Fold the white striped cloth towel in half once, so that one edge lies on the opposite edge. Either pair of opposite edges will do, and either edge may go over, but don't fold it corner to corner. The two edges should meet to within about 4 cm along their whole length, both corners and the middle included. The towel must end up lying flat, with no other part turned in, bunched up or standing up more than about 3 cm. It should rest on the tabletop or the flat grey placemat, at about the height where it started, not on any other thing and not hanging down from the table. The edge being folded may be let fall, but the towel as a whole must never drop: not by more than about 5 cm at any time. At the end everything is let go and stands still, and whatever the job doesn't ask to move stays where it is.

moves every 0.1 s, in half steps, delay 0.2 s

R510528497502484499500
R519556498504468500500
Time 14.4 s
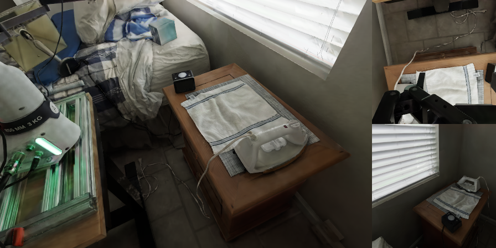C547 R463512367488599488475508596086e362436330

R519554498504470500500
R524568495503464501492
R528574493504456498492
R524558495504466498494
R525564492504462498500
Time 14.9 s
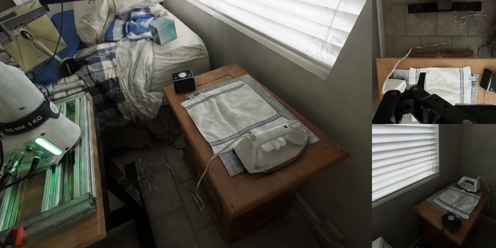C547 R466522367489599489457506590078e365435330

R528570493504456498500
R524554495504464498500
R526564494504462498492
R529572495505456497492
R524556495504464498493
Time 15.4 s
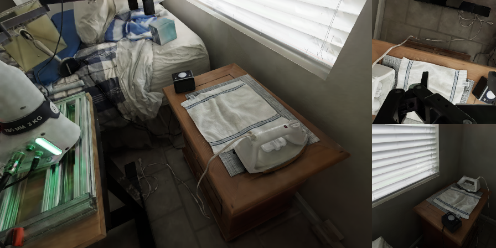C547 R470534367491599489438503579077e370434330

R526564494504462498500
R529570495504456498500
R525556497504464498500
R527566496504460498493
R531572496505456497493
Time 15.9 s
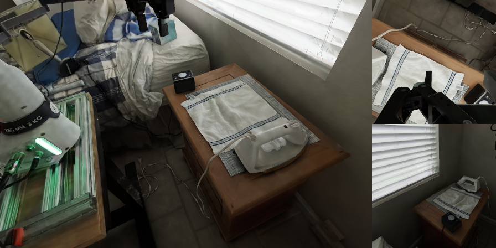C547 R474547366494599490420501560070e377433331

R525556497504464498494
R526564494504462498500
R531572496504456498500
R525556497504464498500
R527566496504462498492
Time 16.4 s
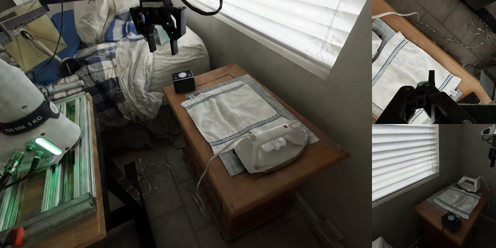C547 R478559366496600492408499539063e385432334

R531572496505456497492
R527556496504466498494
R527566496504462498500
R530572499505456497500
R527556500505466497500
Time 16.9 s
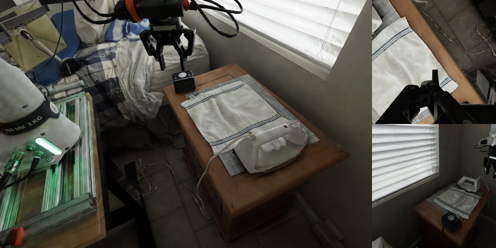C547 R482570365498600493401499516055e396433338

R527566500506464499492
R531574500506458499492
R528556502506466499494
R529560499504466500500
R531556500504466500500
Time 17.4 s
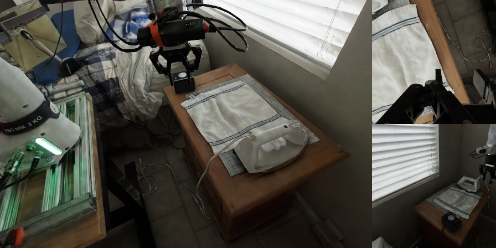C547 R485581364499600496400499494047e405435343

R534554501505466497500
R531540500504476498500
R530536501504480498492
R528530502504482498492
R526528503504482498494
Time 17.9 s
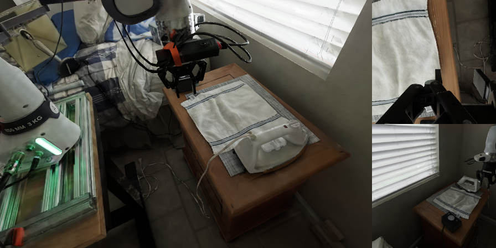C547 R488591364498600498403498475042e415439348

R523526502503484496500
R523524502503486496500
R521520503503488496500
R521520501504488498500
R521518501504490498500
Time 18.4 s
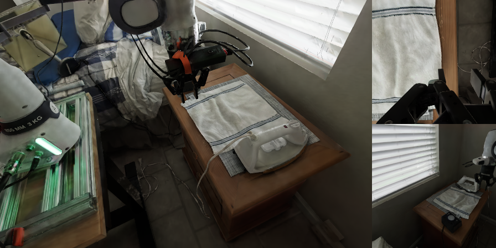C547 R489596364499600498406498466040e420441350

R521514501504492498500
R519508502503496496500
R517504503
R513500505
R512498503
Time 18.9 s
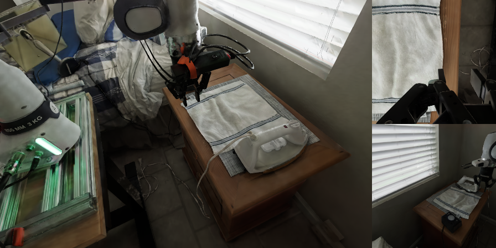C547 R490598363499600499407498463040e422442351

R512498503
R510498502
R507500501
hold
hold
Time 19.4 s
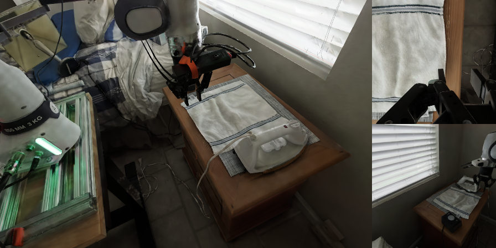C547 R492598364500600500407500463040e423442351

hold
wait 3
R498526510
R494554521
R494562521
R495580522
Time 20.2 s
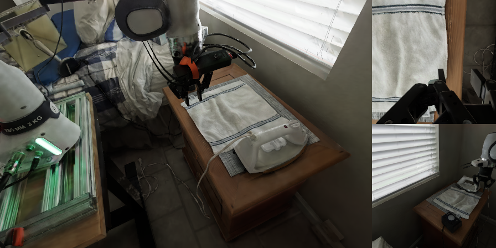C547 R491601365500600500407501463040e426445352

R499588521
R503574514
R503580512
R504586509
R505568506
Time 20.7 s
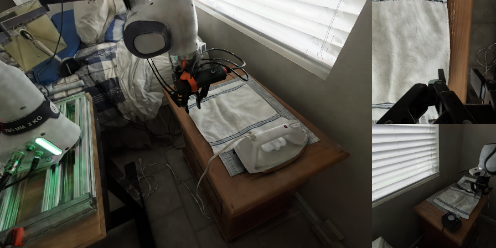C547 R490613369500600500407500463040e435452356

R504574505
R506578504
R505574502
R505570502
R504556500
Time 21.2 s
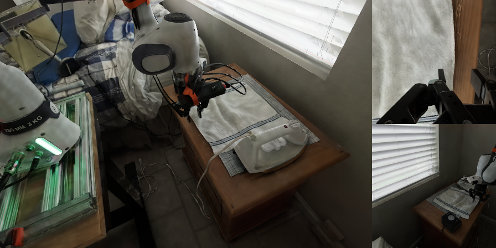C547 R490626370500600500407500463040e444461359

R507542501
R507524501
R505510502
R504504500500496500460
R503504501500496500460
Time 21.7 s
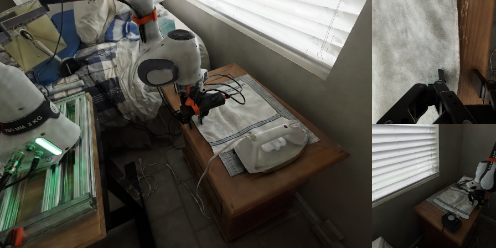C547 R490634370500600500407500463039e449468360

R500504500501498502462
R495506498499498503472
R492508497499498503481
R492508497499498503490
R492506497499498503491
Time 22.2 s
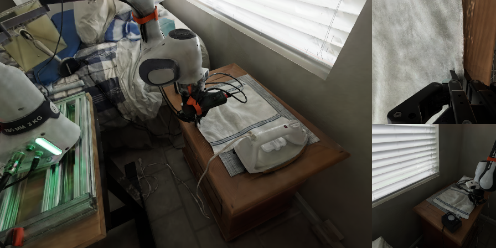C547 R491633370501600500407501463009e449468359

R492506497499498503491
R494506496
R494504496
R494504496
R494504496
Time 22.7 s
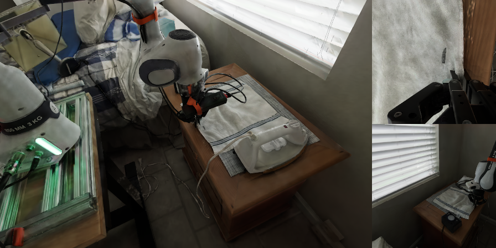C547 R491634370501600500408501462009e449468359

R495494498
R495482498
R497464499
R500448500
R505424502
R511402504
R522380509
R528368513
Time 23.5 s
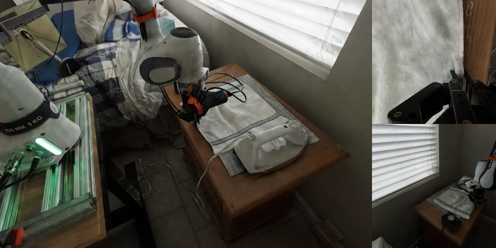C547 R492631370499600500408499461009e447465359

R538360519
R545360525
R560364531
R571370537
R556400528
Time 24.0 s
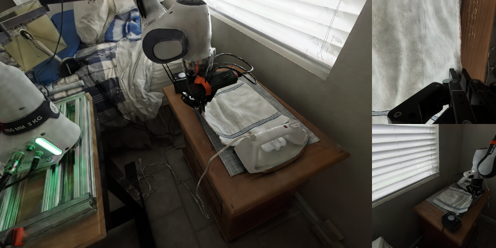C547 R499613372498600500408498460009e439456357

R535430521
R514456511
R504468509
R502470508
R504470509
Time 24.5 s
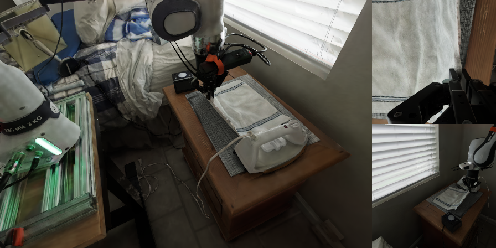C547 R506605375499600500408499460009e434451356

R503470507
R503474505
R499482503
R497492499
R495502498
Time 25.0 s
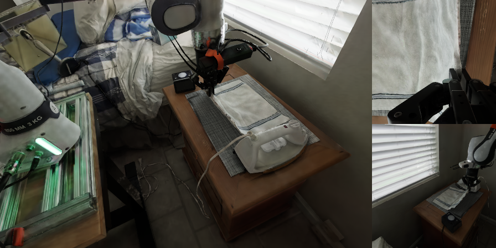C547 R507601376500600500408500462009e433450356

R494506496
R495506498
R499504498
hold
R503502501
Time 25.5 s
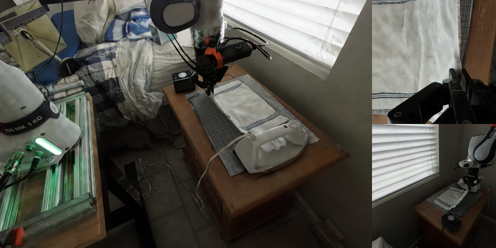C547 R506601376499600500408499462009e432449356

R503502501
R503502501
R503502501
R503502501
R528486511499500503491
R553472521498500505491
R555470522496502506491
R569474529496502511491
R577482531495502513491
R587490533494500514491
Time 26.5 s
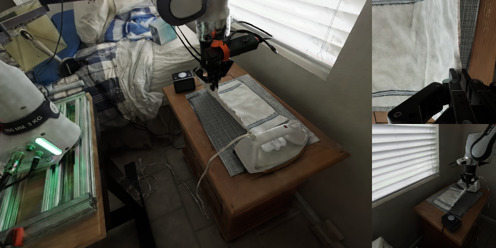C547 R513595379498600499408498462009e434451357

R596506538494500516491
R601518538493500517491
R602528540493500517491
R603544539494502516491
R601556538494502516491
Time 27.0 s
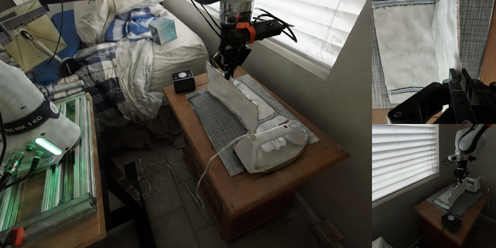C547 R528593385491599496408490462009e441459360

R598564537494502516491
R591574536496500511491
R587584538499500507491
R580586537501500506491
R572592534503500501491
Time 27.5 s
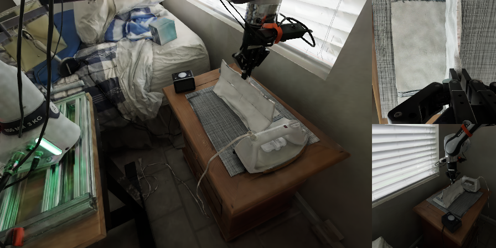C547 R543602390487599493409485462009e452475364

R567596532505500496491
R552584528506502495491
R546582526507502492491
R540576523508502489491
R532564520509500491491
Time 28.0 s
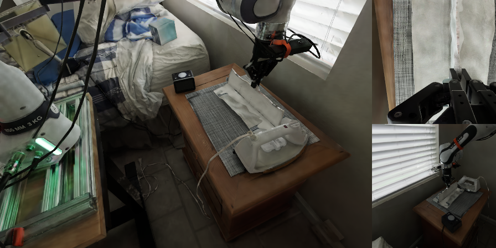C547 R552615394490599494408489462009e458490366

R519568515509500491491
R508572512508500494491
R505570511506500495491
R503558510507500497491
R505546511507500497491
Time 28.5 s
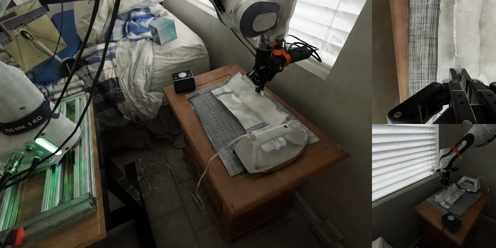C547 R555622395496600496408495462009e459495366

R505538511507500497491
R505532511505500497491
R503532510505500497491
R503534510505500497491
R503530510506500499491
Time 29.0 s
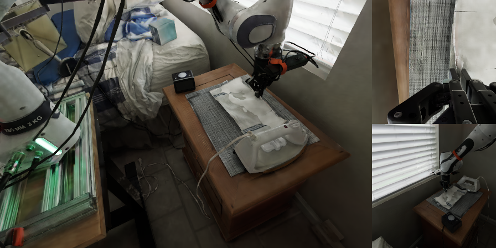C547 R556627395499600497408498462009e460498366

R500526509
R500522509
R502518508
R502518508
R502518508
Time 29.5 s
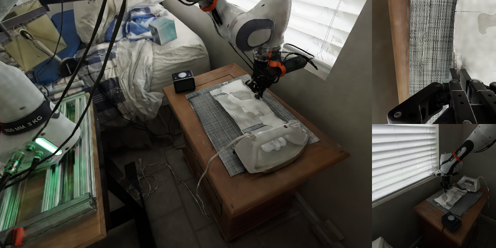C547 R556628395500600498407499462009e460500366

R502516508
R503512505
R502508504
R502504504
hold
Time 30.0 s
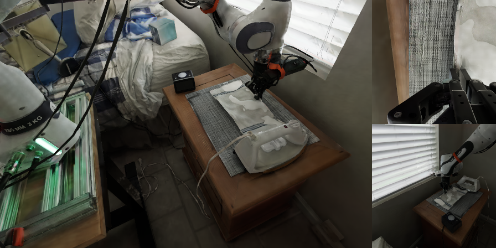C547 R556630396499600500407499463009e461501365

hold
hold
hold
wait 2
R499498498500500500531
R499498498500500500531
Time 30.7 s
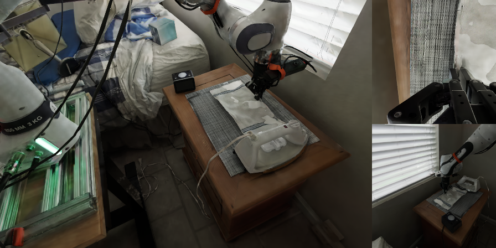C547 R556631397499600500408500462009e461502365

R499498498500500500530
R499498498500500500522
R499498498500502500513
hold
hold
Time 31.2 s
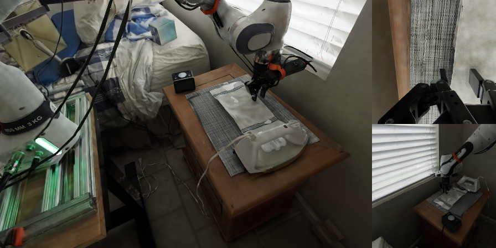C547 R556631397500600500408500462040e461502365

hold
hold
hold
hold
hold
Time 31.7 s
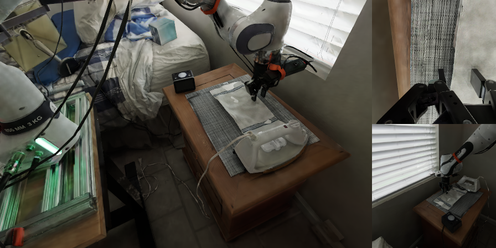C547 R556630397500600501407500462039e461500365

hold
R492472497
R488444497
R476410492498500501508
R465384488498500501508
R448370481499500503519
R432364475497500504513
R414366469497500504524
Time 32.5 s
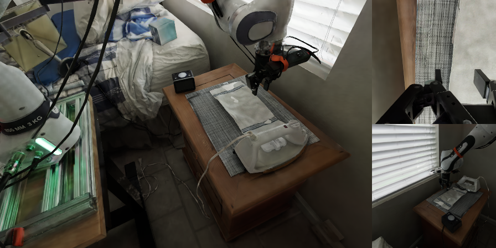C547 R556618396501600501407502463049e458490364

R401370461495498504515
R390376456495498504526
R383380452497498504518
R406414461496498502511
R432446471
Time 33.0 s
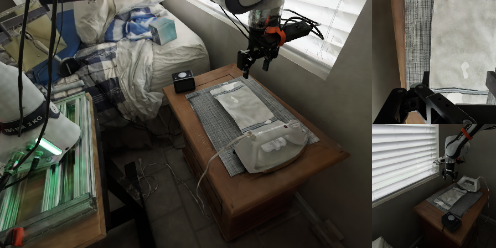C547 R543594391500600502407501463086e449468360

R457474481
R476492487
R488498493
R496498495
R500494500
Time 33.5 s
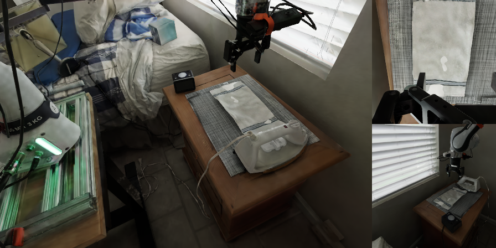C547 R537590389499600501407500463086e442459358

R503492501
R502494504
R502496504
hold
hold
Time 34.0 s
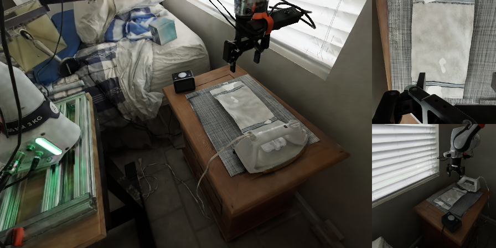C547 R537589388500600500408500462086e442459358

hold
hold
hold
hold
hold
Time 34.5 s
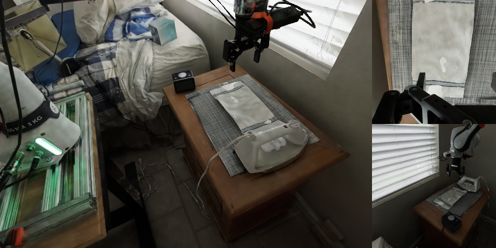C547 R537589389500600500407500462086e442459358

hold
hold
hold
hold
hold
